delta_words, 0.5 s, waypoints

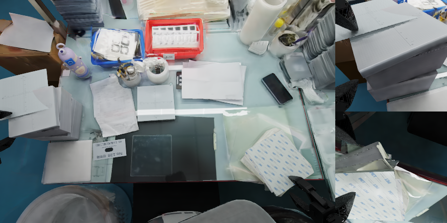R 478 803 -66, -26 77 59, -30 -64 70, 92. L -605 678 164, 15 76 63, -18 65 -74, 92. Camera 849, -2 96 29, 100 2 0

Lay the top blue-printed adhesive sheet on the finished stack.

R down 8 away 1 tipaway 0 L right 0
